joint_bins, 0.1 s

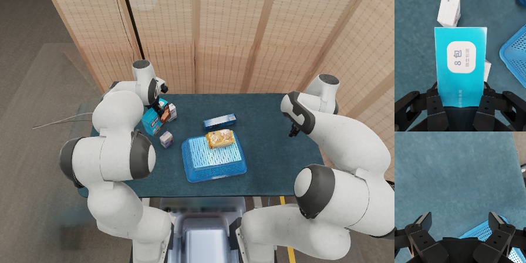R joints 8 -13 -29 -135 -8 123 51, 436 -427 271, 0 0 -100, -93 37 0, 85. L joints -9 4 10 -124 -1 127 -11, 546 256 235, 0 0 -100, -54 -84 0, 47. Camera -102 34 1125, 52 0 -86, 1 -100 0

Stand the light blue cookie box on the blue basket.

128 128 128 128 128 128 128 254 124 119 123 124 128 124 126 140
